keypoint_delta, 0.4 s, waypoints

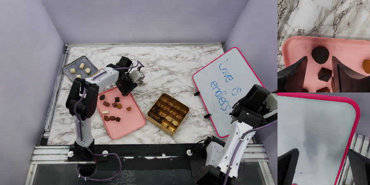R 532 734 319, 82 50 29, 33 0 -94, 88. L -80 910 530, 29 94 19, 51 1 -86, 44. Camera 953, 0 87 50, 100 0 0

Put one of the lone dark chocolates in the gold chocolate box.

R500500500 L501512502499502493495503501
